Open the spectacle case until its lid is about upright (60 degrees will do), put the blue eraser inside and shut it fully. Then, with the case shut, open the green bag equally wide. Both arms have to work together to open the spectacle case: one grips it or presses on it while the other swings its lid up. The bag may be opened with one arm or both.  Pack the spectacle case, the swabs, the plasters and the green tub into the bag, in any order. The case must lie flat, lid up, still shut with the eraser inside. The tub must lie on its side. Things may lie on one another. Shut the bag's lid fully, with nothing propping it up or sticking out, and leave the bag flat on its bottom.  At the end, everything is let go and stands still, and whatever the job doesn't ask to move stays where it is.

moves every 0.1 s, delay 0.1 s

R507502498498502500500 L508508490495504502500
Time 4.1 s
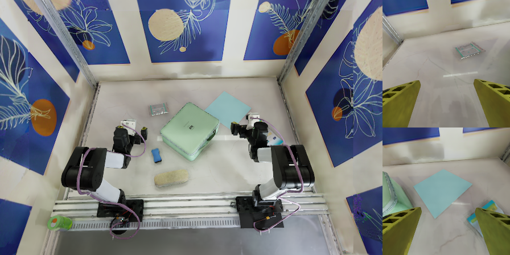C560 R563726389485542589599512511093 L424728384502542591599511493093

R515505497495504499500 L516516479489509503500
R532502495493510499500 L529520459483517506500
R546496495493514499500 L542520443480524507500
R554484498496516498500 L550515433479530508495
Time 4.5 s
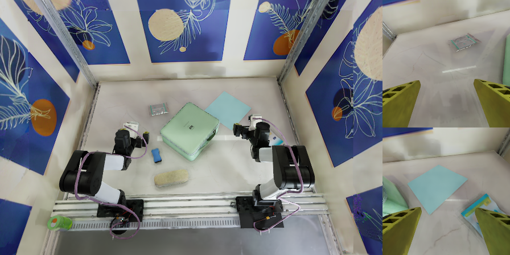C560 R569729387490548587599512504093 L429731378507550586598513485093

R557476502499517498500 L549517428477532509495
R545475505501513498500 L545516424476534510495
R534477505502510497500 L542516420475536511500
R518482505502505498500 L538510421476537511500
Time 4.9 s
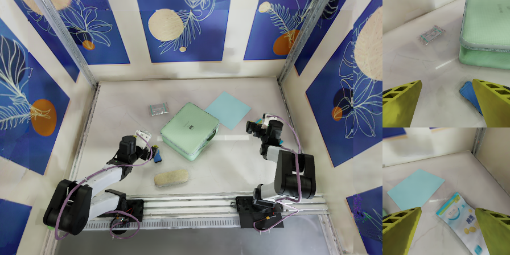C560 R585725386505551586598512487093 L445730359528563573587515453087

R510483505503503497500 L536501425478538511500
R506483506504501497500 L535489430480539510500
R505482506504501497500 L534483430481540509500
R505482507505501497500 L534479434483539508500
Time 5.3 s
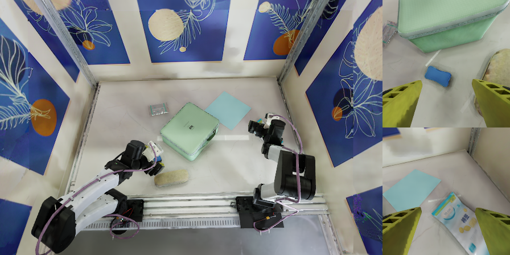C560 R587725386507552585598512484093 L458729339544578545561512421087

R505482507505501497500 L534477437485538507500
R505483506504501498500 L530486451489531505500
R503488504503501498500 L525497463492524504500
R502495502 L512508475493514503500
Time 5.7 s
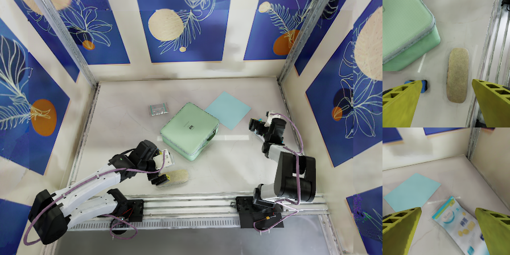C560 R588721388509549587598511484093 L470722324551584520528506404087

L506511484495508502500
R500503499 L503505491497504500500
R499503499 L502503493497503499500
R499503499 L502502493498503499500
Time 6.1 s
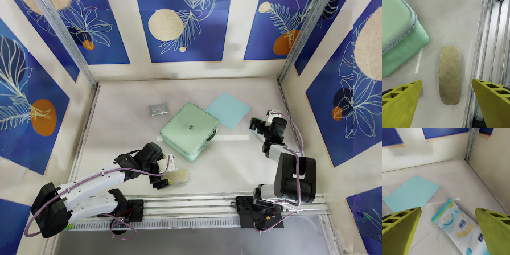C560 R589720388510548587598510484093 L471725321549586513521503402087

R499503499 L502502494498503499500
R499502500 L502502494498503499500
R499502499 L502502494498503499500
R499502500 L501502494498503499500
R500502500 L501501495
R500502499 L501501497
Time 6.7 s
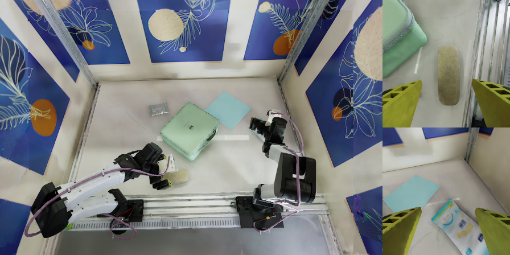C560 R589720388510548587598510484093 L472725320550586511520502402087

R500502499
R499502500
R499502500
R500502499
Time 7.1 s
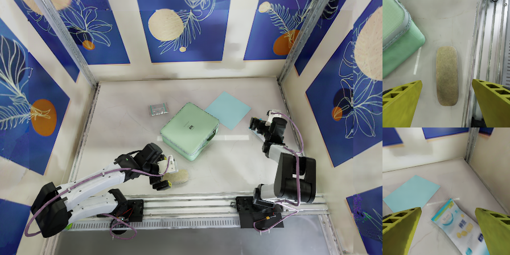C560 R589720388510548587598510484093 L472725319550586510518501402087

R500502499 L506506503501499498500
R500502500 L512511507503499496500
R499502500 L512517507503499496500
L510517508503498496500
R500502500 L509516509503497496500
